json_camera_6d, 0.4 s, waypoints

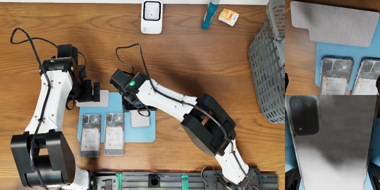R -11 43 934, 1 26 97, 100 -6 1, 76. L -213 14 842, 0 33 94, 100 -7 2, 98. Camera 919, 0 -31 -95
{"right": {"position": [-0.011, 0.043, 0.934], "rotation": [-0.061, -0.965, 0.255, 0.998, -0.061, 0.006], "gripper": 0.076}, "left": {"position": [-0.213, 0.014, 0.842], "rotation": [-0.077, -0.940, 0.332, 0.997, -0.074, 0.023], "gripper": 0.098}}

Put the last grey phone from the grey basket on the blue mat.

{"right": {"position": [-0.011, 0.046, 0.934], "rotation": [-0.070, -0.965, 0.253, 0.998, -0.069, 0.011], "gripper": 0.089}, "left": {"position": [-0.213, 0.014, 0.842], "rotation": [-0.077, -0.941, 0.330, 0.997, -0.076, 0.018], "gripper": 0.098}}
